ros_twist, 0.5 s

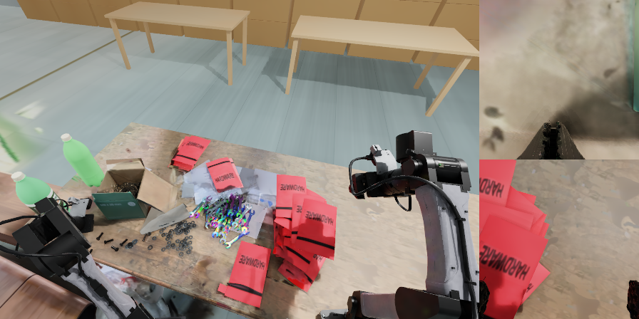R 274 -347 323, 50 2 -87, 1 -100 -1, 94. L 374 623 14, 51 3 -86, 7 -100 0, 7. Camera -123 46 867, 70 -3 -71, -5 -100 0

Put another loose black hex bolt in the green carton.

right_twist: {linear: {x: 0.000, y: 0.000, z: 0.000}, angular: {x: 0.00, y: 0.00, z: 0.00}}
right_gripper: {position: 0.094}
left_twist: {linear: {x: -0.008, y: 0.008, z: 0.078}, angular: {x: -0.08, y: 0.05, z: 0.13}}
left_gripper: {position: 0.000}
